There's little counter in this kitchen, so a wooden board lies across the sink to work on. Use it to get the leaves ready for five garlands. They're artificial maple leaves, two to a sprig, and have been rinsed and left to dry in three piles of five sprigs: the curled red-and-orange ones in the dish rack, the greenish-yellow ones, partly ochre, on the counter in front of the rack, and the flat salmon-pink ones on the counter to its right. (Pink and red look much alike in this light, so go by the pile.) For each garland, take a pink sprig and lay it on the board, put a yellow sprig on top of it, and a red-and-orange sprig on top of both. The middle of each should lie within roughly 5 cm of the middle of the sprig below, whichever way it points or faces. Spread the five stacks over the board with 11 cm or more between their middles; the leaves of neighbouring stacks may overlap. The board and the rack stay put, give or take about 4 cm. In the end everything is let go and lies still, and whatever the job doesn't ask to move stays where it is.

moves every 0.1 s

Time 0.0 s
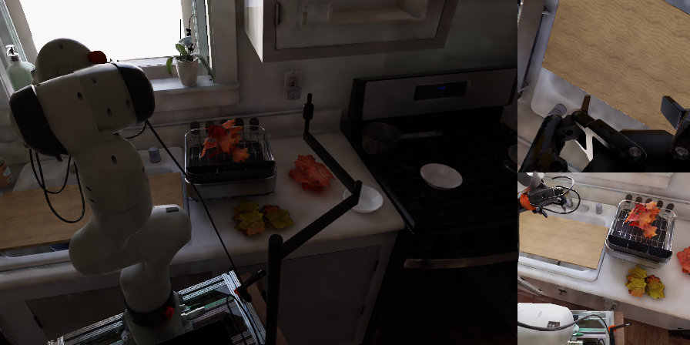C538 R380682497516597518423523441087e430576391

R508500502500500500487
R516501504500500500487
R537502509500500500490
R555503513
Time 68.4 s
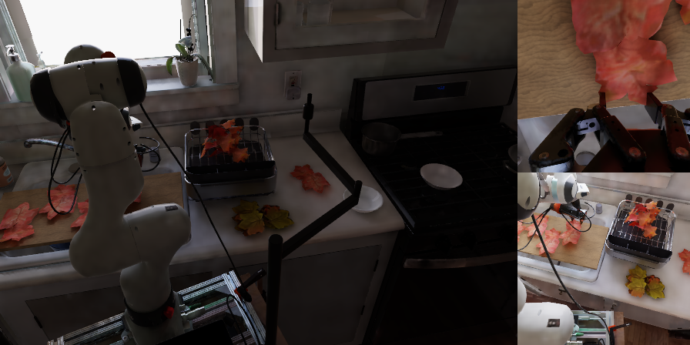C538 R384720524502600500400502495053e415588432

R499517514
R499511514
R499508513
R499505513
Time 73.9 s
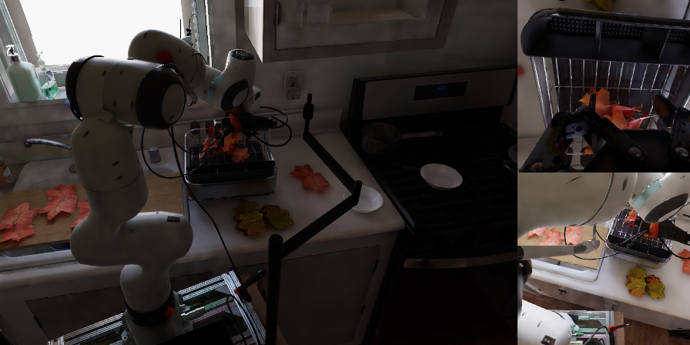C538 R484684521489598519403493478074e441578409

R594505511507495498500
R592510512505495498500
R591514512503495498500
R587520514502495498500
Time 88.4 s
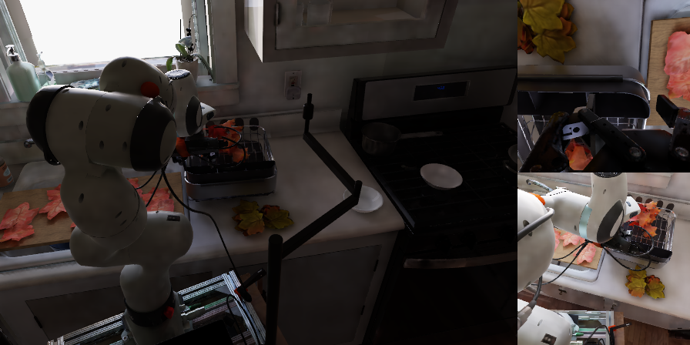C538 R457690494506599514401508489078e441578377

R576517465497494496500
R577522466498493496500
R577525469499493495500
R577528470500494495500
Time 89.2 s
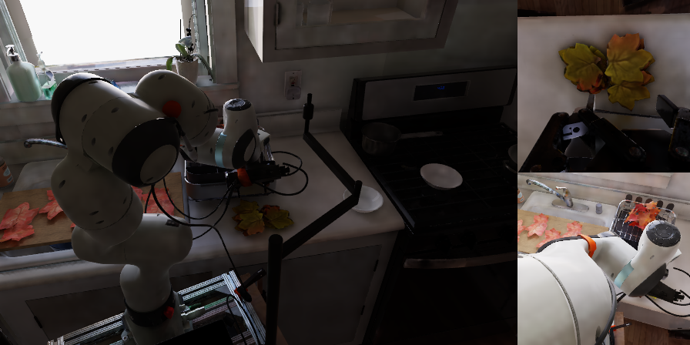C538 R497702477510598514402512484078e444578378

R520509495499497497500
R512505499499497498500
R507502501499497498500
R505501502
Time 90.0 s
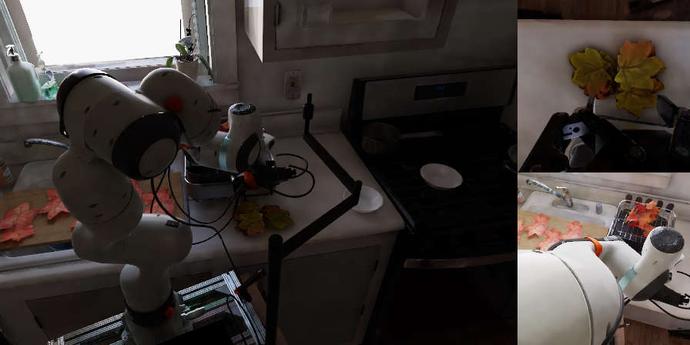C538 R501703477512598514403514481078e444578381

R501501500
R501500500
hold
hold
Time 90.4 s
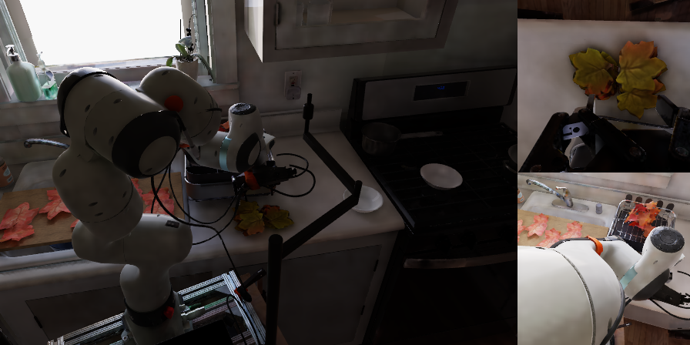C538 R502703477512598513403515481078e444577382

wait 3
R498504496
R498509491
R495522481498500501500
R493533472497500502500
R492544469497500501500
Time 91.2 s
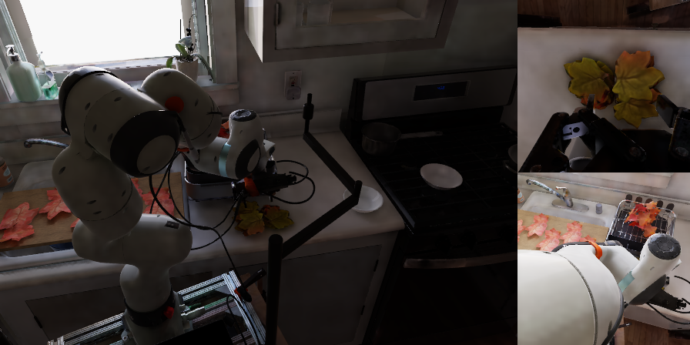C538 R501709472511599511403513481078e444577384

R493550470497500500500
R495548478
R498545486499499498500
R501536493
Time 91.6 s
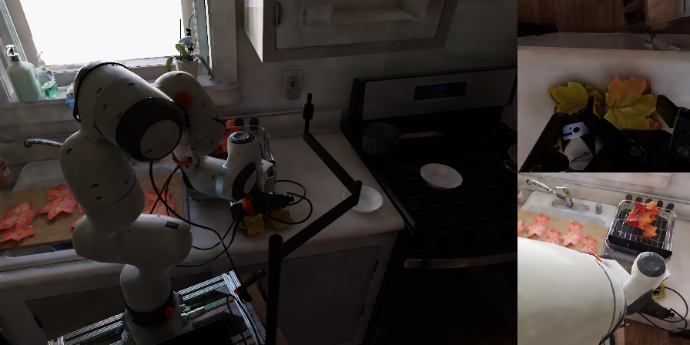C538 R500721466512599510403513481078e446577392

R501528498
R500519500
R500512501
R500506501
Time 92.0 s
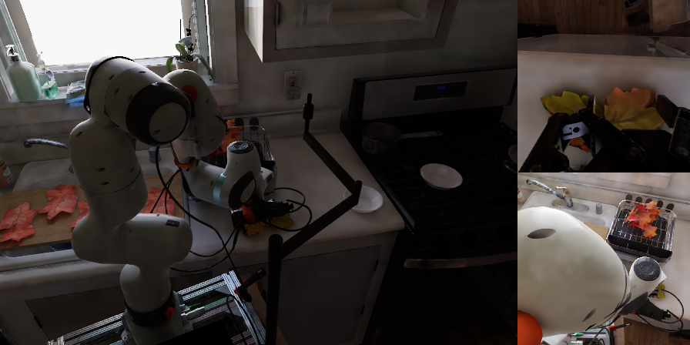C538 R500727465512599510403514480078e447578401

R500503502
R499501502
R499501502
R499501502
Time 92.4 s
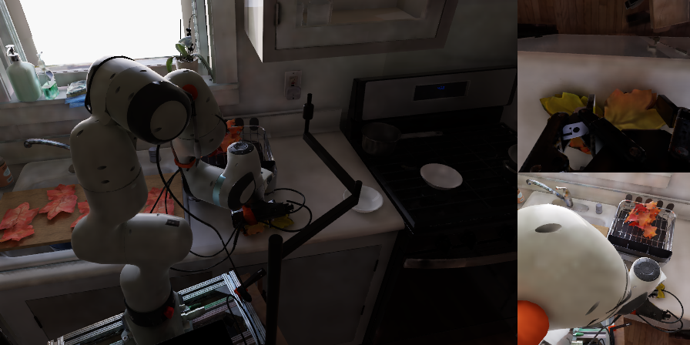C538 R500728465513599510403514480078e447578402

R499501502
hold
hold
hold
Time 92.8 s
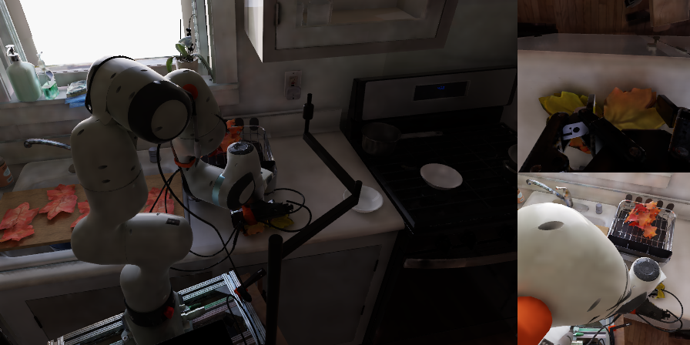C538 R500728466512599510403514480078e447578403

hold
hold
R500499500500500500467
R500499500500500500467
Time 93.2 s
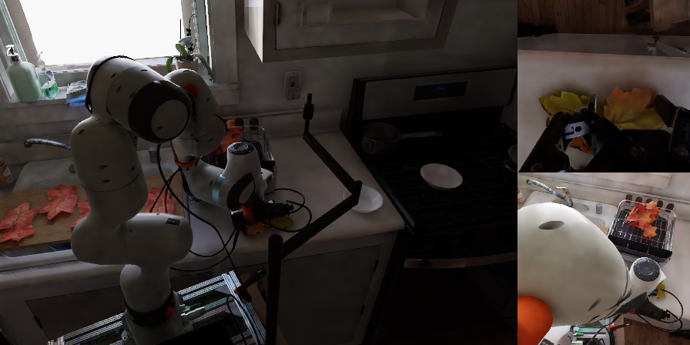C538 R500728466512599510403514480070e447578403

R500499500500500500469
R500500500500500500479
R500500500500500500488
R500500500500500501489
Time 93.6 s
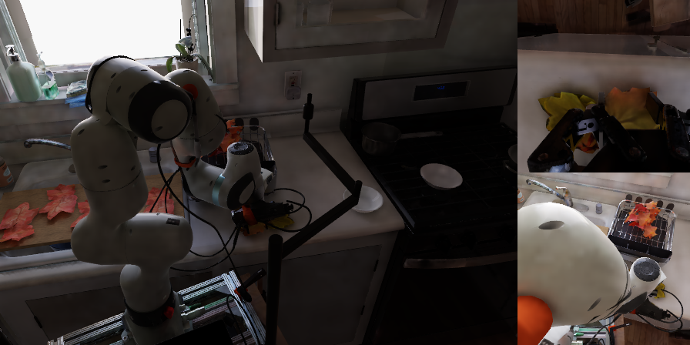C538 R500728466512599510403514480055e447578403

R500500500500500501489
R500494500
R499488499
R498476499
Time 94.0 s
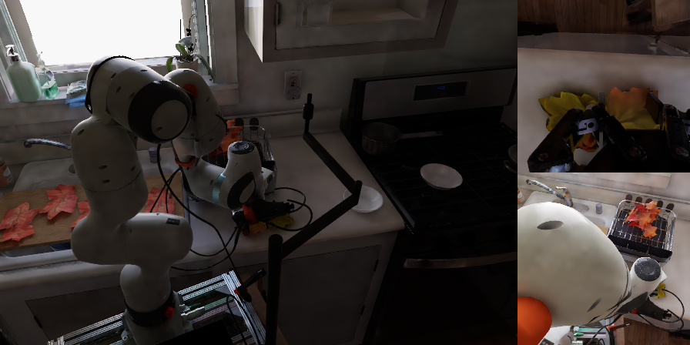C538 R501727466512599510403514479055e447578401

R498465498
R495446498499500502490
R492431497498499502490
R486422496497497502490
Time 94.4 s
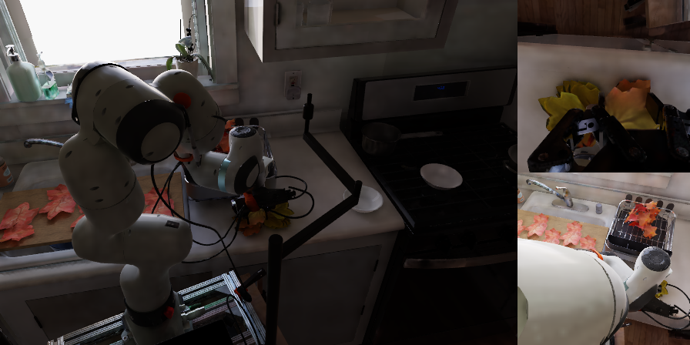C538 R500718467511599507403512477055e446577390

R481418494496495502490
R474423492496493503490
R468430491495492503490
R459442492494489503490
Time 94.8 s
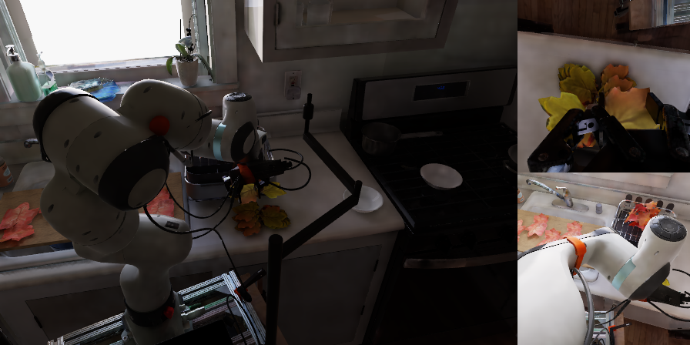C538 R493694467507600502405507469055e441581366

R450450494494487504490
R440460498495484505490
R434466501495483505490
R428472504497481504490
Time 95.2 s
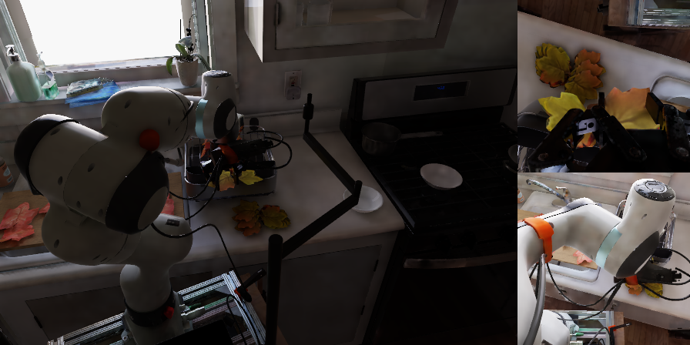C538 R478684467502600499410501456055e441584357

R425475507498481503490
R422480508500480502490
R420483509501480502490
R419488508502479501490
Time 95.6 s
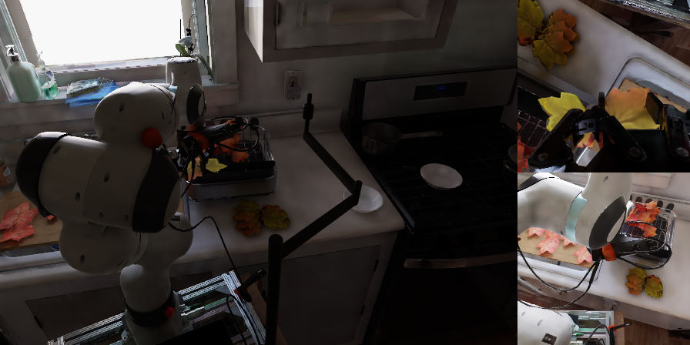C538 R454677472500600499422499438055e445586355

R419492506502479501490
R419497504503479500490
R420500504504480499490
R420504504505480499490
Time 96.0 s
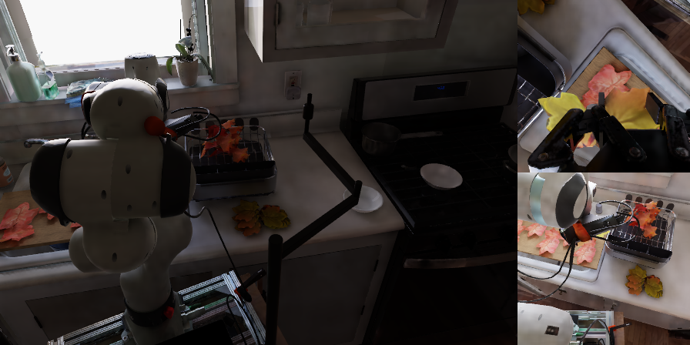C538 R425675475498600502440501420055e449586357

R420507504506480498490
R419511502505481498490
R419514501505481498490
R418517499505481498490
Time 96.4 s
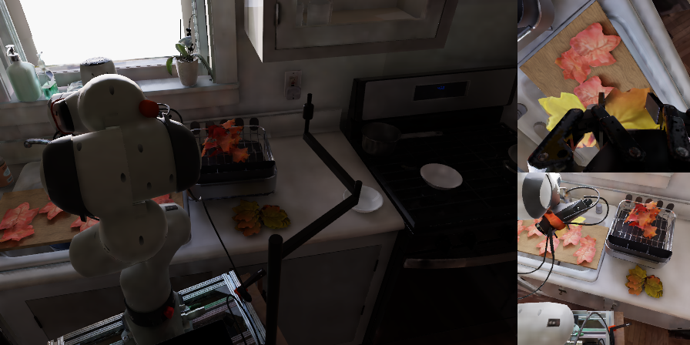C538 R400676475498600508461507408055e451584363

R418519498505482497490
R418521496504482497490
R417522495504482497490
R417524495504482498490
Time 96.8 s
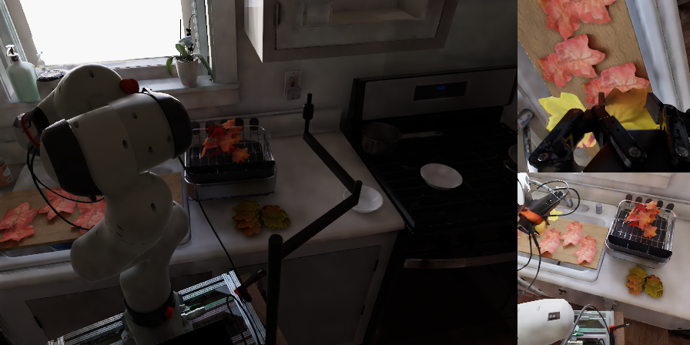C538 R375682473497599514483513402055e447580373

R416525495504482498490
R417529493504483498490
R418531493505483498490
R421535493505485498490
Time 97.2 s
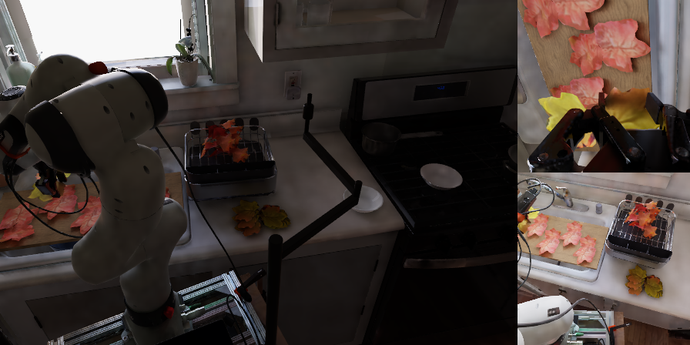C538 R351689469494598518503518402055e436577385

R425538494506486498490
R431542495505489498490
R435545495504492499490
R445549496503495499490
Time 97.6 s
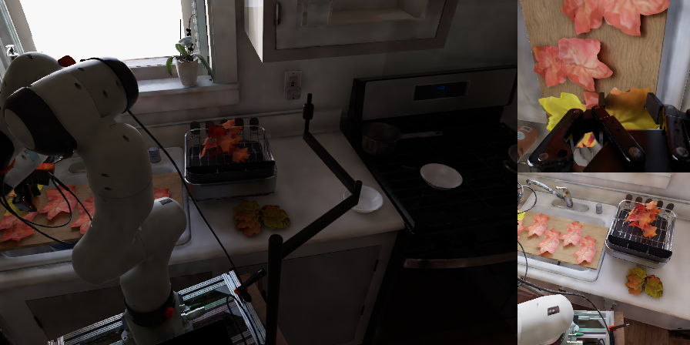C538 R331700465492597522517523404055e422577397

R453551497503497499490
R466548499
R476543500
R485534501
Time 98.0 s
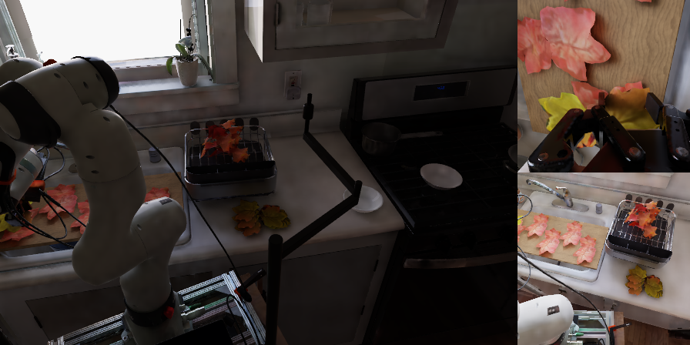C538 R323712464493597523520524405055e411580407

R491527502
R494520502
R496515503
R497509502
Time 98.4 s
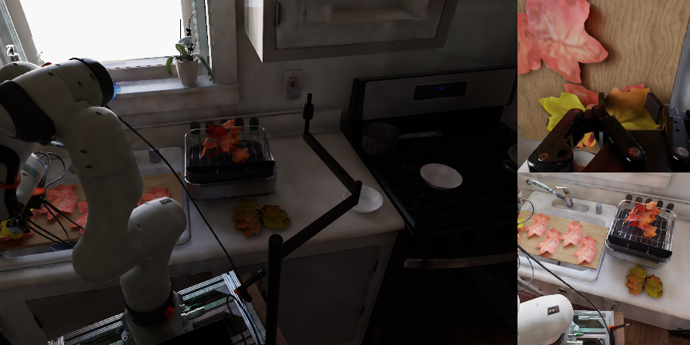C538 R321719464493597523520524405055e407582412

R497505501
R497502501
R498501501
R498501501501501501514
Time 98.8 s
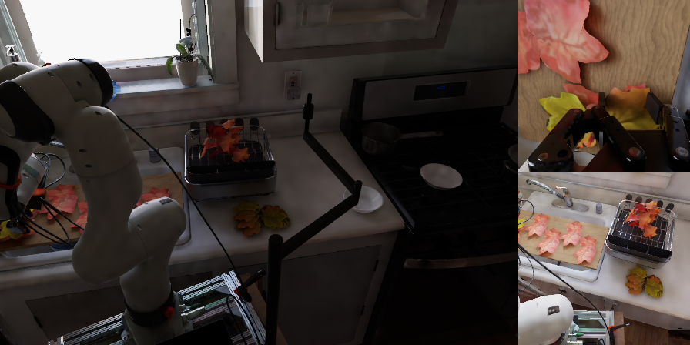C538 R321720465493597523520524405055e406583413

R499502500501501501514
R499502500501501501514
R500502500501501500506
hold
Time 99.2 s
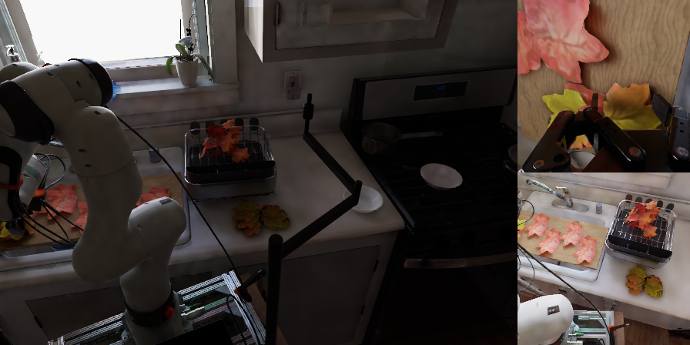C538 R321720465493597524519525405069e406583413

hold
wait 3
R500493498
R501487497
R504474494
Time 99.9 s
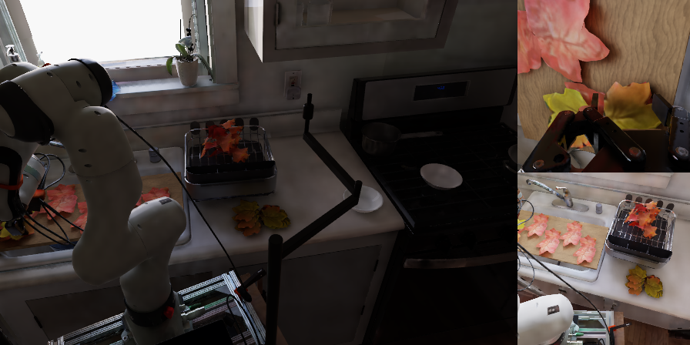C538 R320720465492597525518526405069e406582412

R509463492
R522453492499502499508
R535448493498503499508
R552449497497506498506
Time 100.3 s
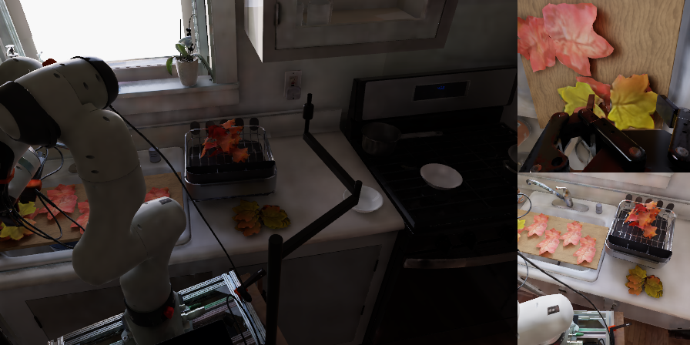C538 R322708465492597524515525404077e413579406

R565452501497509498500
R576458507497514499500
R582463510496518500500
R586469512496523501500
